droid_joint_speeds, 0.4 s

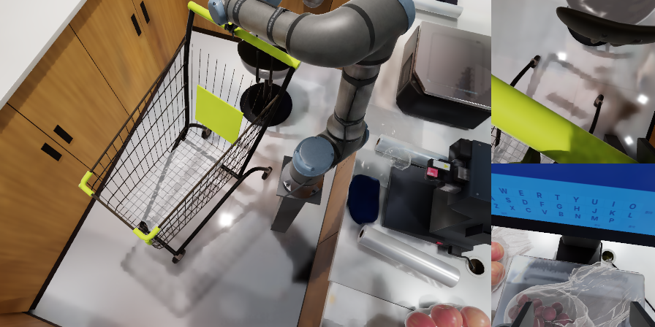R joints -71 -54 -112 -76 81 16, 380 -385 411, 48 1 -88, 1 -100 0, 87. L joints 49 -101 -100 -69 90 39, -325 789 168, 0 0 -100, 99 17 0, 88. Camera -113 -96 1048, -9 39 -92, 97 23 0

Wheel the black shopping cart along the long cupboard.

[0.00, 0.00, 0.00, 0.00, 0.00, 0.00, 0.01, 0.01, -0.02, 0.01, 0.00, 0.00, 0.01, 0.00]
